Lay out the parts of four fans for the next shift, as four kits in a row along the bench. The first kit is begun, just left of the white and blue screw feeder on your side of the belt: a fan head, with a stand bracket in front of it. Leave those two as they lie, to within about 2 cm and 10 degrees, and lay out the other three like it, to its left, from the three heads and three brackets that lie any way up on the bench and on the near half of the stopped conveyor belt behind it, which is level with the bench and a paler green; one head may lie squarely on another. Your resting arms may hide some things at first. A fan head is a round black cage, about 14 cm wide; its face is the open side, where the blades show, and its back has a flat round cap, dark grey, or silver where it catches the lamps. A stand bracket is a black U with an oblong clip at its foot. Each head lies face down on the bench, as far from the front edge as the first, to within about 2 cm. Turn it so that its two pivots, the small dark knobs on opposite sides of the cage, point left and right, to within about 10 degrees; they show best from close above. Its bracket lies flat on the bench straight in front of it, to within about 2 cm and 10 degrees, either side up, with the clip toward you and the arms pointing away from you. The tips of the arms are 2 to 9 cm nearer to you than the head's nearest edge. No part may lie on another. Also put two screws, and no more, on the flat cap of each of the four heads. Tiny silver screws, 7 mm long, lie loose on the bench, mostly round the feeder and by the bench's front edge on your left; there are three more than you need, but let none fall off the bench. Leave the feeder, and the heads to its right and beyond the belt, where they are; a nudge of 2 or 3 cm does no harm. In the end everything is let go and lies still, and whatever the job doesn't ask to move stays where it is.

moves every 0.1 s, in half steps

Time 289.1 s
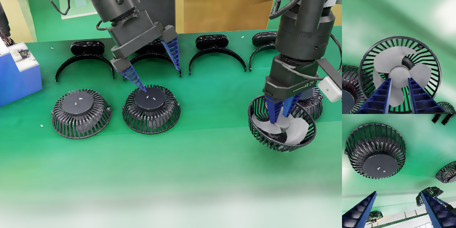C548 R494627391546584472583470548091e413587457 L554634366493596472419478446033e575556445

R536446508517530442505 L469430552481506560490
R536446506521528442500 L463432554481506564490
R534448506523524442500 L469432556481506564490
R534448506525524440500 L473430556481506564490
R532450506527522442500 L477430554481504564490e515546588
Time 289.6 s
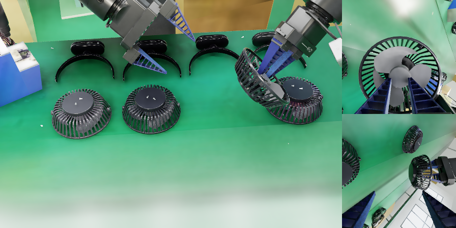C548 R505612393579554472560422519094e415593471 L544617382439570462443428459033e593562470

R532450506529518442500e504510534 L479430552481502562490e497556580
R532450506533514442500e498504524 L475430554481502564490
R530456508533510444500 L477430554481504564490
R528460504531506450500 L485440548483502558490
R524466502527504456500 L489446542485500550490
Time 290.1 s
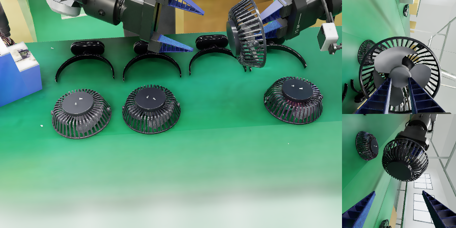C548 R513599396595520474518402492094e418595477 L537601395412524459486404474033e589574485

R516476500518504470500e492498500 L494462528490500534490
R508490502512502482500e474494492 L498476514494500522490
R504500504504498494500 L504486502496498510490
L506494498
L506494496
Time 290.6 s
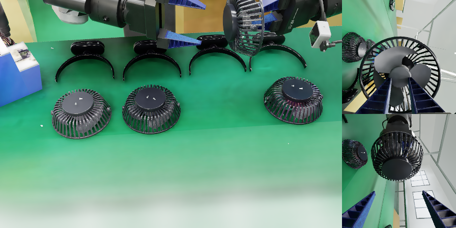C548 R516595396596507474502402482094e417595477 L535596400409506459503402478033e585579487

L504494496
L506494496
L506494496
L504496498
L502498498
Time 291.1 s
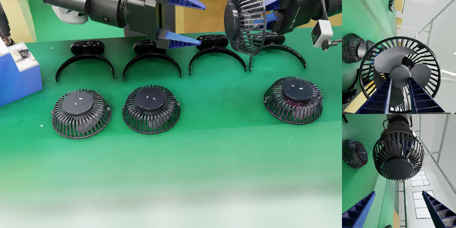C548 R516595396596507475502402483094e417595477 L536596400409506458503402479033e585579488

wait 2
R508500500
R516500502
R532498506e494496486
R544496509e494496480
R548500513
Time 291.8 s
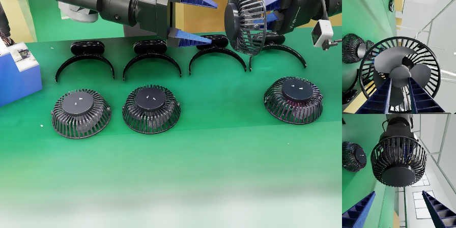C548 R521595397596507474503402482094e417594474 L536595399409506458503402479033e585579487

R548500511
R538498507e502496480
R528496504e490492476
R516500502
R510500502
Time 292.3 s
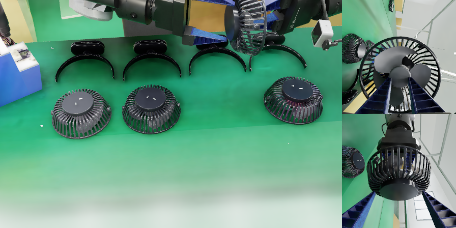C548 R530595399597507475503402483094e418594471 L536595399409506458503402479033e585579487

R504500500502500500461
R504496500502500498461e482492482
R502496500500500500475e482492482
R502498500500500500482
R502500502498500500482
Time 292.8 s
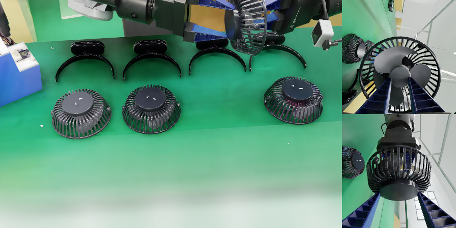C548 R530595398597507475503402482074e416593468 L536595399409506458503402479033e585579487

R502500502498500500482
hold
hold
L498500500502500500518
L498500500502500500518
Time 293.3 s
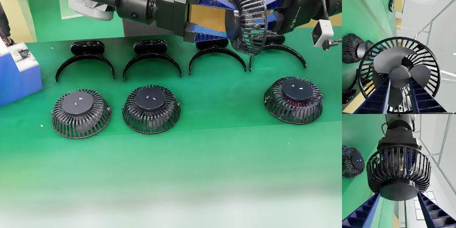C548 R530595399597507475503402483074e416593468 L536595399409506458503402479042e586578487

L508500502500500500513
R498498496e486492486 L520502504
R492500496e478490484 L542504511498500496500
R486502496498500504490 L558504515496500494500
R484514494488500516490 L560514531494500480472
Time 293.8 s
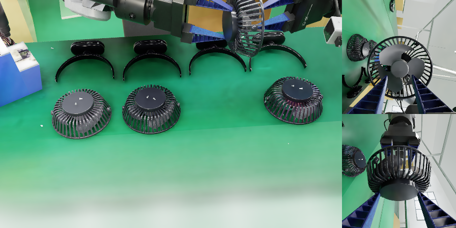C548 R528597398596510475506401485074e413591466 L544596403409509459499402481043e588576489

R486520492480498524490 L553524547490500468472
R494532494472496534490 L537534566485506454484
R502542496465492542490 L525542578481510444500
R508542498463488544490 L519542584481514442500
R508542496463486546490e526498482 L519542586483518442500
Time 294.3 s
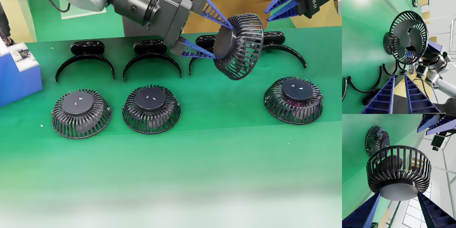C548 R527608397589537474542410515074e412588460 L553607421418544462453412498022e595567507

R510540498465482546490e530496476 L519542584483522442500
R510538496465480544490 L517544584485524444500e499466572
R510542494467476544490 L517548582487528444500e495468564
R512544498469474546490 L515548578489530446500
R510544496469472546490 L515552576493532448500
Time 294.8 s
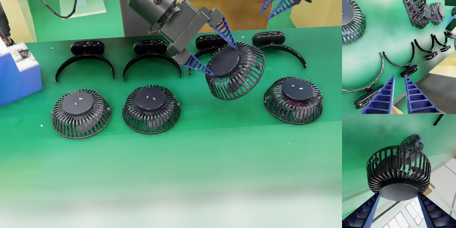C548 R529619395574562475566441546074e419585451 L557619441440574471420444522022e595558523

R510544498473468546490 L515556574495536448500
R508546494475466546490 L513556574497538450500
R508544494475464546490 L505558582503540452500
R506548494479464546490 L505560580507540454500
R506548494483464544490 L503560578509542458500
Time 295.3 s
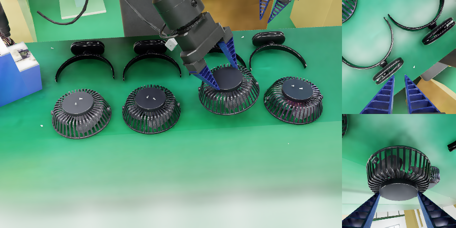C548 R531631395550584478562483577074e431574437 L564635459475595484416487552022e595551529

R504548492488472534490 L499564566508534468500
R502548492492478526490 L495566554510524478500
R500540494496488514490 L492558532506514490500
R500530494498496504490 L492552516504506498500
R498520496e504488492 L496534508
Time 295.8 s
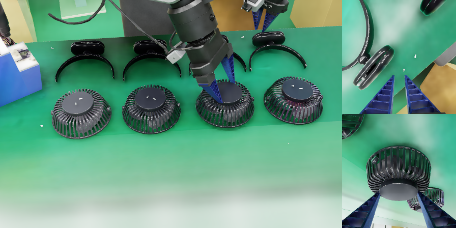C548 R532643395536591480549499587074e442569435 L565650469492599492426499568022e593556528

R498512498e500484488 L496518506
R498502492498500502522 L496508504
R496502496500502500522 L496504506
R498500498500500500515 L496504504
R496502498 L498504504
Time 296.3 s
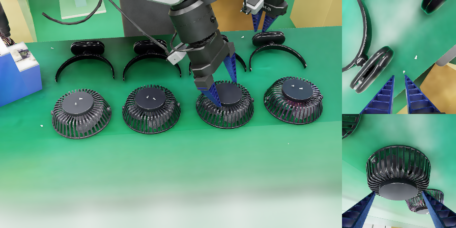C548 R532643395536591480549500587094e442568433 L565652469492599492426499568022e592558528

R496502496 L498502504
R496502496 L496502506
R498500496 L496502504
hold
hold
